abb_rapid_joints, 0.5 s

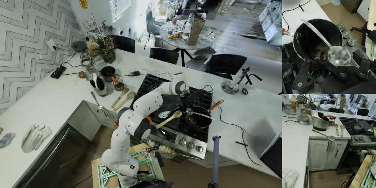R joints -38 23 -28 -87 -28 99 -79, 172 -622 195, -62 -18 -77, -33 94 4, 82. Camera -124 -105 1097, 54 -18 -82, -31 -95 0
MoveAbsJ [-37.9,23.0,-27.8,-87.0,-28.2,99.1,-78.7], vmax, fine, tool0;
g_MoveTo 81.8;

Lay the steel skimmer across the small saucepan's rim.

MoveAbsJ [-38.1,23.4,-27.6,-86.4,-27.9,98.5,-79.1], vmax, fine, tool0;
g_MoveTo 84.8;
